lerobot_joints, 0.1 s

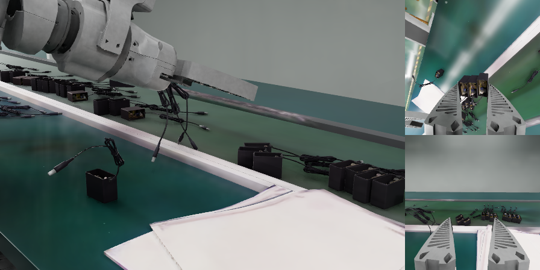R joints -128 3 8 -164 5 -17 6, 342 -248 184, 93 3 -36, 3 -100 0, 119. L joints -82 45 139 -117 63 -48 7, 399 88 169, -1 -34 -94, 78 58 -23, 82. Camera -120 -776 303, 61 74 -26, 77 -64 0
{"right_j1.pos": -128.2, "right_j2.pos": 2.5, "right_j3.pos": 7.6, "right_j4.pos": -164.2, "right_j5.pos": 5.0, "right_j6.pos": -17.3, "right_j7.pos": 5.9, "right_grip.pos": 99, "left_j1.pos": -81.6, "left_j2.pos": 45.4, "left_j3.pos": 139.1, "left_j4.pos": -117.1, "left_j5.pos": 63.4, "left_j6.pos": -48.4, "left_j7.pos": 6.6, "left_grip.pos": 68}

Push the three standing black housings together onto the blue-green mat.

{"right_j1.pos": -128.2, "right_j2.pos": 2.5, "right_j3.pos": 7.6, "right_j4.pos": -164.2, "right_j5.pos": 5.0, "right_j6.pos": -17.3, "right_j7.pos": 5.9, "right_grip.pos": 99, "left_j1.pos": -80.7, "left_j2.pos": 46.9, "left_j3.pos": 139.0, "left_j4.pos": -119.9, "left_j5.pos": 76.8, "left_j6.pos": -48.4, "left_j7.pos": 17.2, "left_grip.pos": 55}
